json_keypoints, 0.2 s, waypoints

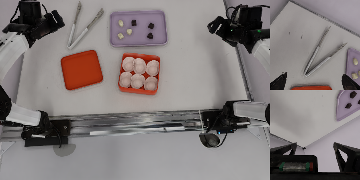R 352 -371 184, 67 13 -73, 29 86 42, 90. L 425 345 193, 72 -1 -70, 26 -92 29, 84. Camera -151 18 890, 34 -2 -94, -6 -100 0
{"right": {"points": [271.3, -386.9, 271.7, 335.5, -418.0, 160.6, 367.5, -323.4, 207.3]}, "left": {"points": [339.1, 346.9, 276.8, 438.8, 297.1, 208.1, 411.4, 393.1, 178.0]}}

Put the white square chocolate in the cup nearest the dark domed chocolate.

{"left": {"points": [353.0, 318.6, 269.7, 440.4, 254.3, 198.7, 437.5, 350.0, 176.6]}}
